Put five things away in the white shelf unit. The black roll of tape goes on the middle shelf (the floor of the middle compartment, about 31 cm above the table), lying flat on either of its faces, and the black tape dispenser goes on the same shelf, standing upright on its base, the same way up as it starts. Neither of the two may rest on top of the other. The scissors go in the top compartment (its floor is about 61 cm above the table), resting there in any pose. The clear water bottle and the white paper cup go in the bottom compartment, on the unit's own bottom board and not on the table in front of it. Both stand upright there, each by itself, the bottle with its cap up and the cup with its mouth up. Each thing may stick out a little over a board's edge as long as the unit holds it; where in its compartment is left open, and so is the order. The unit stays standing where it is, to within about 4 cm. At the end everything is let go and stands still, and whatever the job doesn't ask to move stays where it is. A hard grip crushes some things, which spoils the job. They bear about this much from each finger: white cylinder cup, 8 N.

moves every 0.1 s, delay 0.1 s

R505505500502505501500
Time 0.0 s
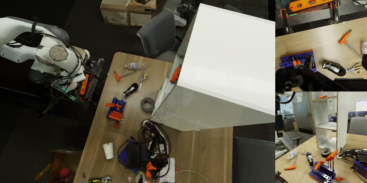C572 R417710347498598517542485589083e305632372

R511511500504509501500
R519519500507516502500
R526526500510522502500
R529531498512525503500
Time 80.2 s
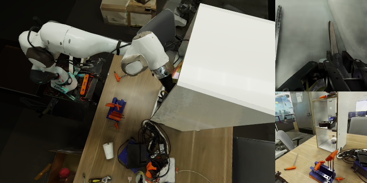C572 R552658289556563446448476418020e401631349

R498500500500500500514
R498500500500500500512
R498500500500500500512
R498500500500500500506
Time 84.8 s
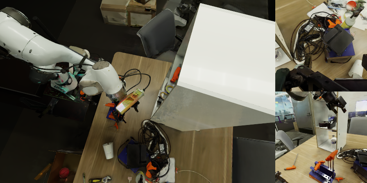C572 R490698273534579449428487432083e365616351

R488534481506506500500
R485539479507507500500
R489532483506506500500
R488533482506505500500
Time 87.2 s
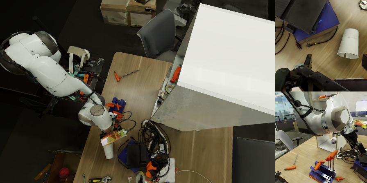C572 R459754245513590459410494457083e387627335

R484534480502504500500
R482537477503505500500e515519475
R487531480502504500500e511517477
R487532478502505500500
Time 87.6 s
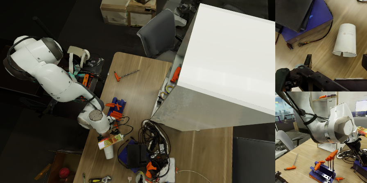C572 R452764242511591461408495462083e391630330

R488534476502505500500
R487538474502507500500
R491532477502506499500
R491534477502507499500
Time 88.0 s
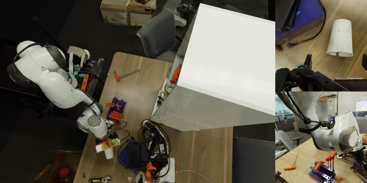C572 R446773238508592463406495466083e393635324

R492533478502507498500
R492533478502507498500
R493531479502506498500
R496525481501505498500
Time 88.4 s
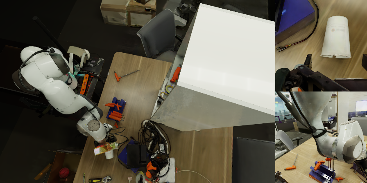C572 R442782234507593465404496472083e395640318

R498520483501505499500
R500517485500504499500
R501514486500504499500
R501513487500503498500
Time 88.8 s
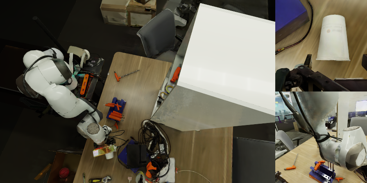C572 R440788231506594466403497475083e396644314

R500513487501503498500
R499512487501503498500
R499512487500503499500
R500511488500503499500
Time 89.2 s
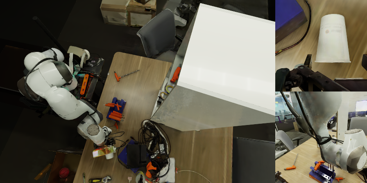C572 R439791230506594466403498477083e397646312

R502509490
R503506490
R503504491
R503503491
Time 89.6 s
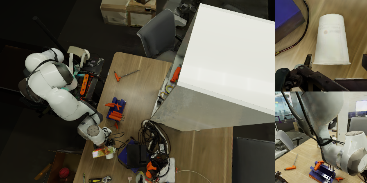C572 R438792230505594466402498478083e397647311

R502503491
R502503492
R502503493
R502503495
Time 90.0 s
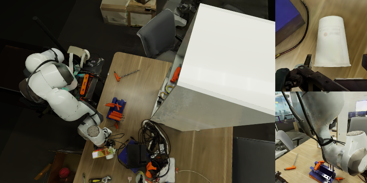C572 R438792228506594466402499480083e397648311

R501502497
hold
hold
hold
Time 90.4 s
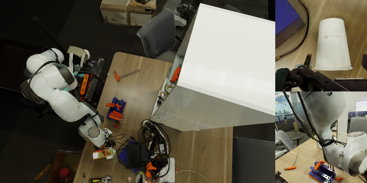C572 R439793227506594466402499480083e398649310

hold
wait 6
R500511493
R501521487500501500500
R501523485
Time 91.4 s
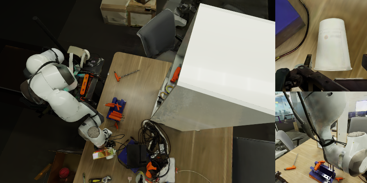C572 R439794227506594466402499480083e398650310

R502529483
R503529485
R505527486
R505524487
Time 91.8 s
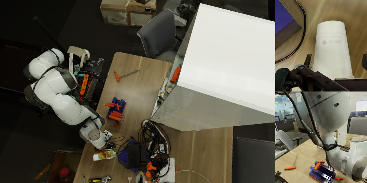C572 R438800224505594466402499481083e399655306

R505520489
R504517490
R504515491
R504514492
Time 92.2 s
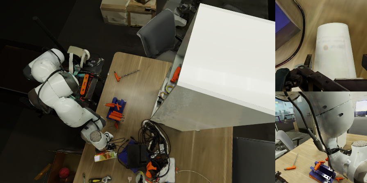C572 R439805222505594466402499481083e400659304

R503514492
R503514493
R503511494
R503508495
